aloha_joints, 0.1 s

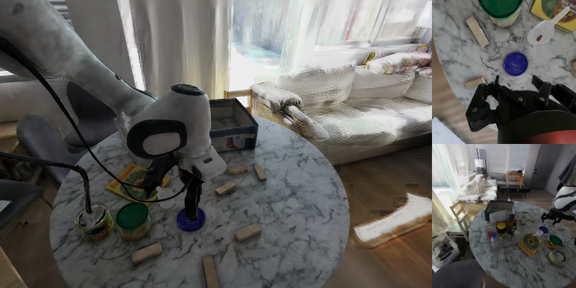R joints -14 22 -11 -123 5 144 30, 515 -240 71, -2 -1 -100, 85 52 -2, 89. Camera 219 -513 566, 67 47 -57, 57 -82 1
[-0.241, 0.389, -0.189, -2.139, 0.091, 2.509, 0.532, 1.00]

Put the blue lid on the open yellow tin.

[-0.250, 0.443, -0.177, -2.116, 0.117, 2.559, 0.530, 1.00]
